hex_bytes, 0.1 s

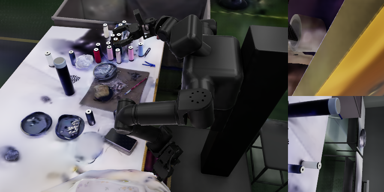R -189 840 1139, -95 29 -12, -13 0 99, 108. L 3 1173 406, -60 67 -42, 59 2 -80, 22. Camera 1325, 0 76 65, 100 0 0

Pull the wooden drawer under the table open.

80080080080080080000080580181E800800800CE4
